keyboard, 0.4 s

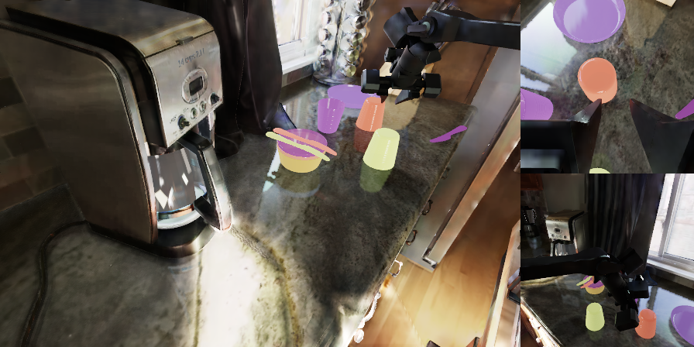R 365 315 755, 9 85 53, 99 0 -15, 33. Camera 420, 1 61 79, 100 -2 0

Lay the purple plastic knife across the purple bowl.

> d103 f1 w9 k2 e24 j1 x1
